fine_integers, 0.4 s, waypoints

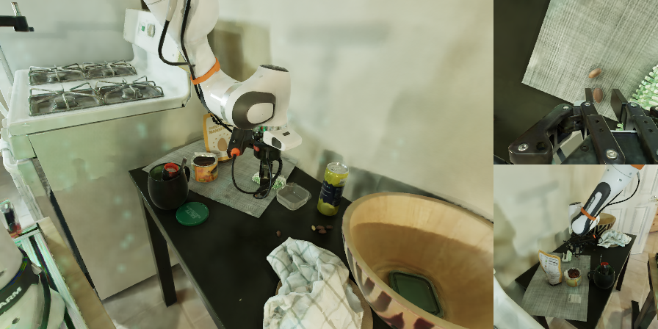R 589 -18 31, 0 0 -100, 77 64 0, 28. Camera 102 -418 505, 61 59 -53, 72 -70 4
58943,-1822,3053,-13285,-28435,32,2762

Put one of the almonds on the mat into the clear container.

58879,-2001,1016,-13222,-28449,13,2700
